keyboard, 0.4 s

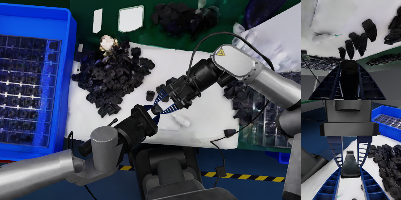R 35 613 -4, -69 47 -54, -62 0 79, 39. L 16 631 -19, 48 80 37, -61 0 79, 36. Camera 798, 0 100 4, 100 0 0

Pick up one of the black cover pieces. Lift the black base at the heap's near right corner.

R> a2 r4 s1 i2 l3 z12 L> d1 r1 x11
